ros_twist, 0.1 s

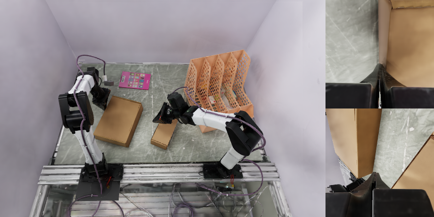R 256 43 99, 33 68 -66, -4 -68 -73, 0. L 353 332 56, 7 -20 -98, -28 -95 17, 0. Camera -183 45 949, 51 -5 -86, -2 -100 4

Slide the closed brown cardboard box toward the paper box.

right_twist: {linear: {x: 0.020, y: 0.050, z: -0.010}, angular: {x: 0.05, y: 0.12, z: -0.09}}
right_gripper: {position: 0.000}
left_twist: {linear: {x: 0.000, y: 0.000, z: 0.000}, angular: {x: 0.00, y: 0.00, z: 0.00}}
left_gripper: {position: 0.000}
